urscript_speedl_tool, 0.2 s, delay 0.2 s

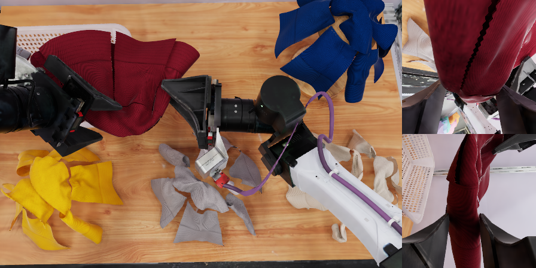R -57 536 231, -100 0 5, 0 -100 5, 38. L -161 507 174, 38 85 37, 56 -53 64, 61. Camera 823, 0 96 28, 100 0 0

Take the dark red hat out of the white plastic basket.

speedl(in_tool([0.002, 0.006, -0.003, -0.07, -0.07, 0.24]), a=5) # right
rq_move(255) # right
speedl(in_tool([-0.084, -0.060, -0.036, -0.91, 0.27, -0.17]), a=5) # left
rq_move(72) # left
